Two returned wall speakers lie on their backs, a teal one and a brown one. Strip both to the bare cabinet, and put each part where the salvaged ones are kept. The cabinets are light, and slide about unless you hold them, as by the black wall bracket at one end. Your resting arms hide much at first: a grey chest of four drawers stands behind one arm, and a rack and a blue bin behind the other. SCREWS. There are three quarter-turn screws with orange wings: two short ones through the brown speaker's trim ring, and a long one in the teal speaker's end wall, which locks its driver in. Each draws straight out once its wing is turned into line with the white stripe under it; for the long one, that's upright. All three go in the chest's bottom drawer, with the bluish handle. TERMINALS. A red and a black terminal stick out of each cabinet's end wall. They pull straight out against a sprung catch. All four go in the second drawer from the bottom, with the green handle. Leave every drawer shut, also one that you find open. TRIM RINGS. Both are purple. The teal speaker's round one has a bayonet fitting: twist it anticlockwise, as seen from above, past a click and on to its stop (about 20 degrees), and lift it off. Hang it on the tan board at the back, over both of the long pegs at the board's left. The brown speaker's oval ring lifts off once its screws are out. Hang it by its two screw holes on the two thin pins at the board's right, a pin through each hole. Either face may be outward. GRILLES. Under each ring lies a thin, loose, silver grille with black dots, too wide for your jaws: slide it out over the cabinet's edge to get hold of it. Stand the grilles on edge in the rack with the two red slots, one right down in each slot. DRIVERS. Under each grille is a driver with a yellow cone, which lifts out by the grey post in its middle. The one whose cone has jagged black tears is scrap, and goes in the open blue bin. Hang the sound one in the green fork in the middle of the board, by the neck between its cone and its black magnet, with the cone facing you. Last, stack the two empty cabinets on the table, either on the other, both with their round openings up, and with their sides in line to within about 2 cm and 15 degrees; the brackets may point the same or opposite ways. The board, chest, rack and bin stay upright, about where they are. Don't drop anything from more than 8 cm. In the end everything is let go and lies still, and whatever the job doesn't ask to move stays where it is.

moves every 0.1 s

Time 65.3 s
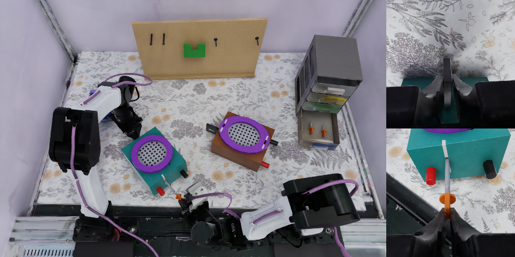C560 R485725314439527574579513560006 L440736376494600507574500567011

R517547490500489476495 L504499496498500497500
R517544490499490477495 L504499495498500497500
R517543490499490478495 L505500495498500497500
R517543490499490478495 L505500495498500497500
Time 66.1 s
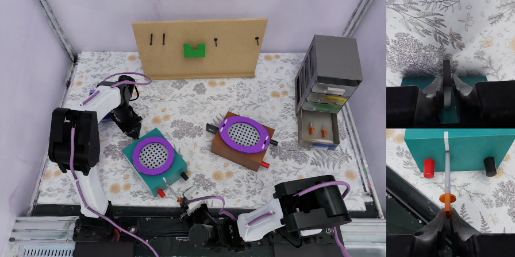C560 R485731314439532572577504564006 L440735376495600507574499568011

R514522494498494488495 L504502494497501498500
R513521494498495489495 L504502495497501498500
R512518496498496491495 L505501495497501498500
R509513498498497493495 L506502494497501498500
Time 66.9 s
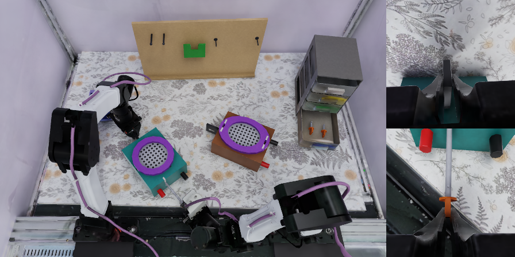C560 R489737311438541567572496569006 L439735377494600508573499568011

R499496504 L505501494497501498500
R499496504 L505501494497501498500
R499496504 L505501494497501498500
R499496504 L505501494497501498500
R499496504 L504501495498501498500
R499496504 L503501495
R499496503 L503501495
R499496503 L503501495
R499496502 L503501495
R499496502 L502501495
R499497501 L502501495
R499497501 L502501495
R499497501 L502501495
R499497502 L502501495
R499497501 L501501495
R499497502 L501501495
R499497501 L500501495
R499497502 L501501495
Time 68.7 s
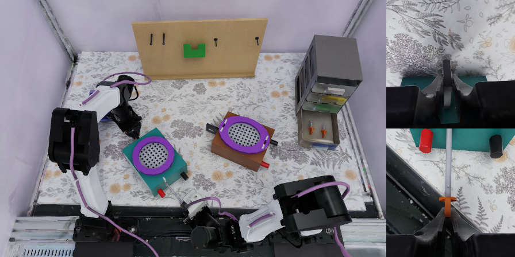C560 R489737311438541567572497569005 L440735377495600508574498568011

R499497501 L500501495
R499497501 L500501496
R499497501 L499501496
R501497497 L500501496498500500490
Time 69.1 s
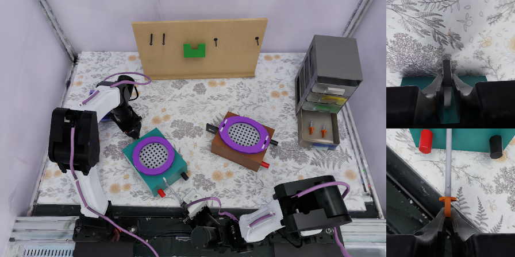C560 R489737311438541567573497569005 L440735377496600508574498568011

R504496494 L500501496
R507496491 L500501496
R510496488 L500501498
R510495486
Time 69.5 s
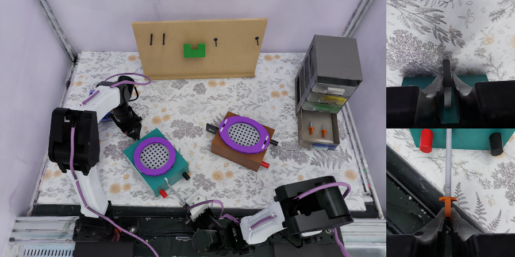C560 R491737310439540568574497567006 L440735376497600506574498568011

R509494486 L498501500
R506494489 L498501501
R506497495 L498501501
R508501501501501497495 L498501501
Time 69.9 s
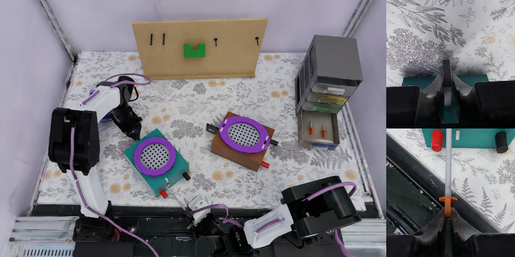C560 R491734306436539567573501569006 L441735375497600506574498568011

R508504503501501495495 L498501501
R508504502501501495495 L498501501
R508504502501501495495 L498501501
R506502502501500496495 L498501501
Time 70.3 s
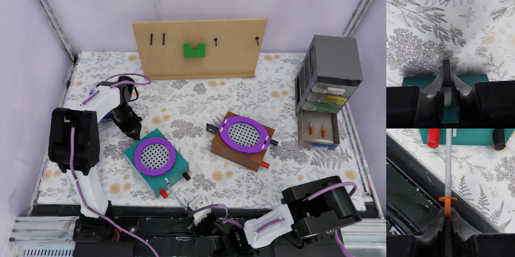C560 R492735306438540567573499568005 L441735375497600506574498568011

R504501501 L498501501
R502500501 L498501501
L498501501
L498501501
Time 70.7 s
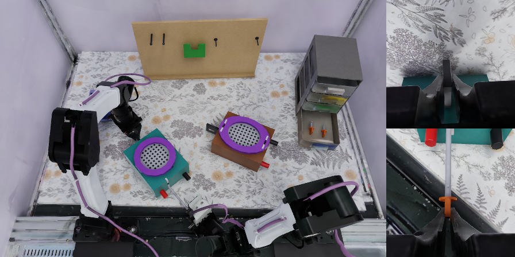C560 R493735306438541567573498568005 L441735375497600506574498568011

L498501501
hold
R506493499501500497495
R511486498502501495495
R514472500502501494495
R514461500501501494495
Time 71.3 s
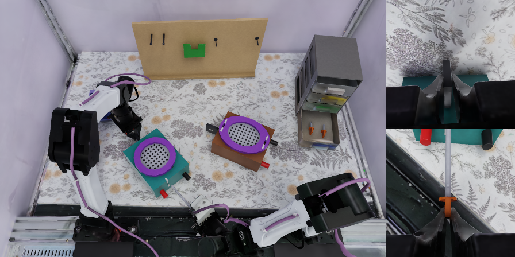C560 R496731306440542568573494568005 L441735375497600506574498568011

R512453505500502493495
R512450509500503491495
R522455516499503489495
R532462521497504488495
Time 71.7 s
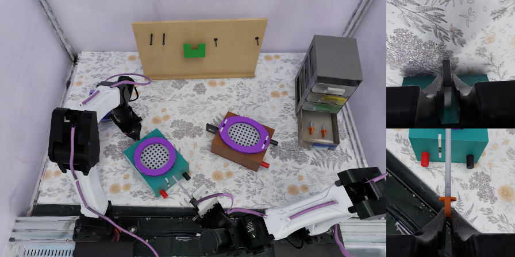C560 R499713309442543570575493566005 L441735375497600506574498568011

R550476525495503488495
R560486525492502489495
R571494526490500490495
R579504527490499489495
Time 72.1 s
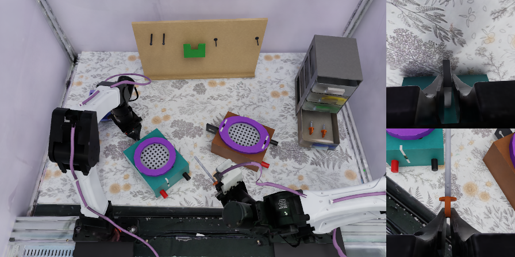C560 R516703320448547571580497560005 L441735375497600506574498568011

R579510524490497488495
R572510520490495488495
R558510515490493488495
R546510510491491489495
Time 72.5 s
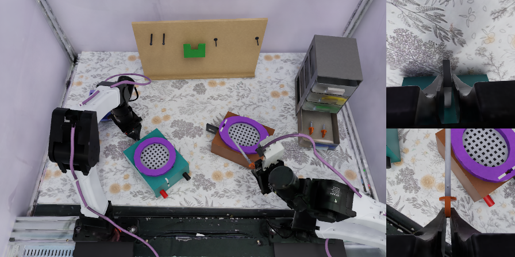C560 R541700332457552574586499551005 L441735375497600506574498568011

R532511505491488490495
R523505502492486494495
R517500503494485497495
R514495505495485499495
